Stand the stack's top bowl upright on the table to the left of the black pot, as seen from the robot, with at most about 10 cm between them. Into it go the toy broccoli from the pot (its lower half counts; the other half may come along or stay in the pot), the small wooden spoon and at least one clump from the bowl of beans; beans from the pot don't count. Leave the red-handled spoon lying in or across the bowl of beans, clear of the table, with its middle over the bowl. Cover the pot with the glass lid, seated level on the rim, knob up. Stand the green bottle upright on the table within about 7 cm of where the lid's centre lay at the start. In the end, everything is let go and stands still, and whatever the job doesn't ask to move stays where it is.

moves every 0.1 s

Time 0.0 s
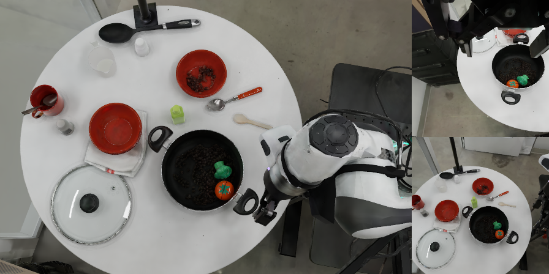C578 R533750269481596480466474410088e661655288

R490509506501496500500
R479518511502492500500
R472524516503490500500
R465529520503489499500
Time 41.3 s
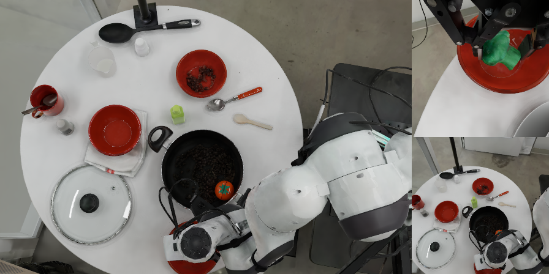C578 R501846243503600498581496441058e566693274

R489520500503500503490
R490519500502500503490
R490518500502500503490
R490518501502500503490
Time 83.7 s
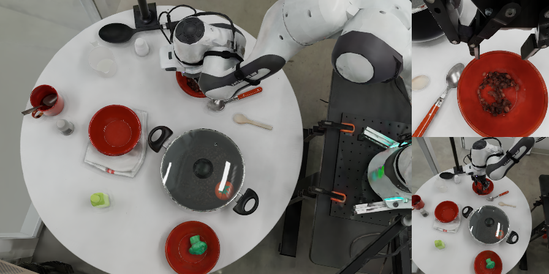C578 R496836366502600499576498435066e582697341

R508508520
R507508519
R506508517
R504507515
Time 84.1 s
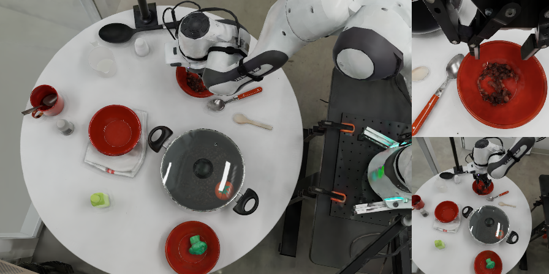C578 R499838370502600499576498435066e583697343

R503506514
R503506514
R503506514
R502505513
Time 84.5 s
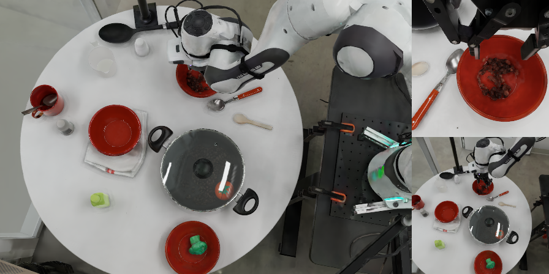C578 R501839372502600499576498435066e584698344

R501504511
R499503509
R499503508
R498503508
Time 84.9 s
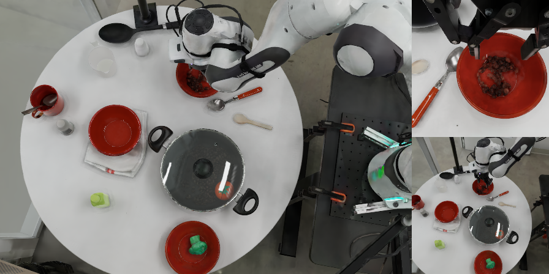C578 R501839373501600499576498435066e584698344

R498503508
R499503506
R498502504
R498501502
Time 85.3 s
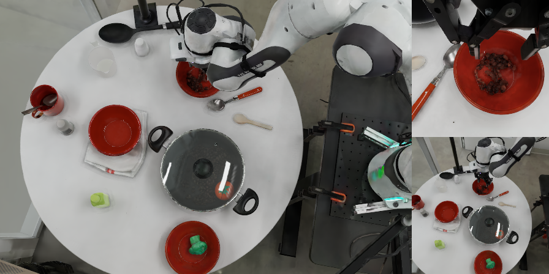C578 R501840375500600500577500436066e584698344

R498500500
R498499500
R498499500
hold
hold
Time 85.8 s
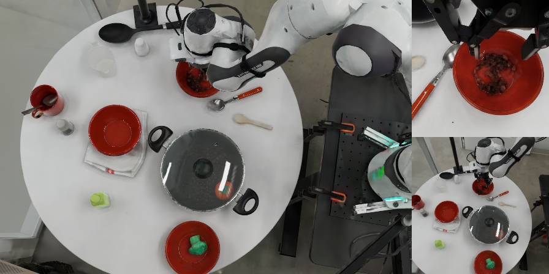C578 R501840375500600500577500436066e584698344

hold
hold
hold
hold
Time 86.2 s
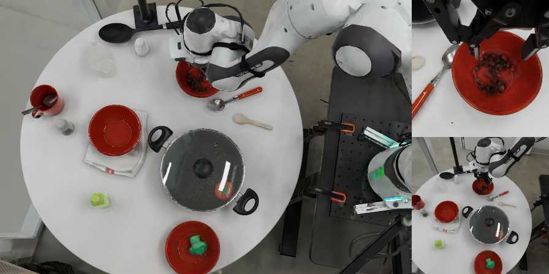C578 R500840375500600500577500436066e584698344

hold
R502515503499503499488
R504529507499507499488
R504539509499509499491
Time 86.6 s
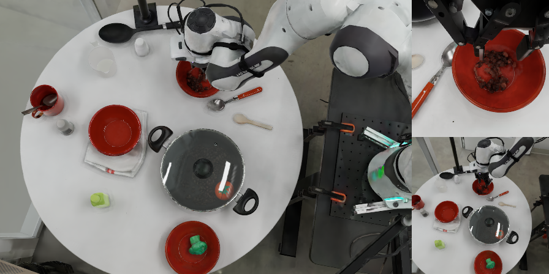C578 R502843376501600500575499434054e583701345

R501545508500509500500
R498547507500508501500
R495539504501506501500
R494532502501504501500
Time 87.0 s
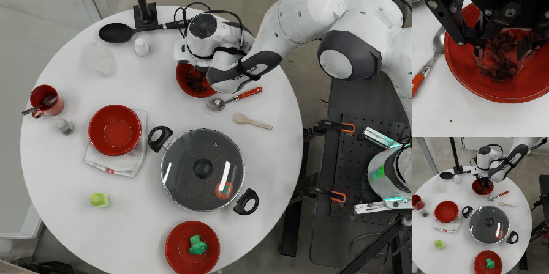C578 R504856377502600499571498430054e580709346

R494519502501503501500
R494510502501503501500
R495503502501503501500
R496501502
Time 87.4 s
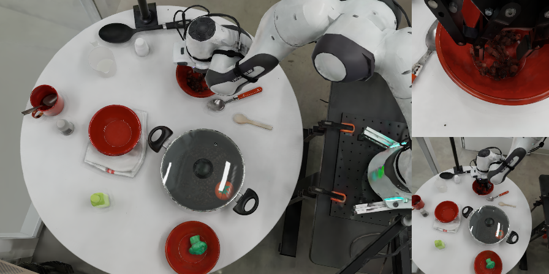C578 R503859378501600499571498430054e579713347

R497501500
R497501499
R497502498
R498502499
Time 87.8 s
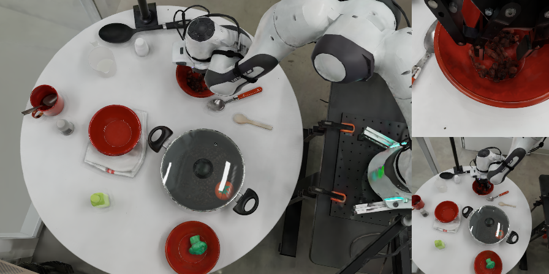C578 R502859377501600499570499428054e579713346

R499501500
hold
R499501501501500501460
R500501501501500501460
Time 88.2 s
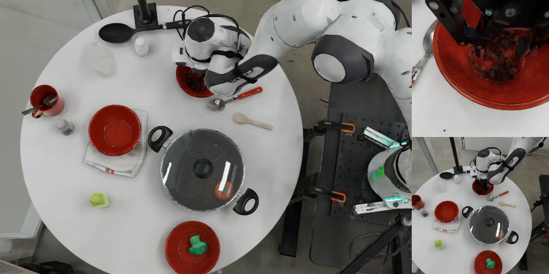C578 R501859377501600499569499428046e579713346

R500501501501500500460
R501501501500500500460
R501500500500499500469
R501500500500499500469
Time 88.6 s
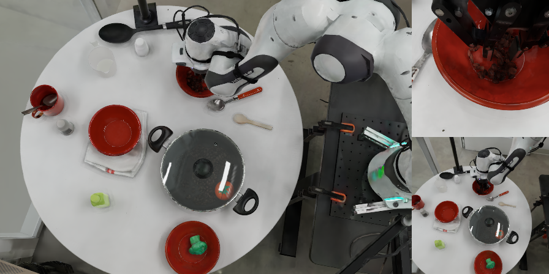C578 R501859377500600500570500428031e579713346

R501500500500500500469
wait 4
R501485500
R501470500
R501446499
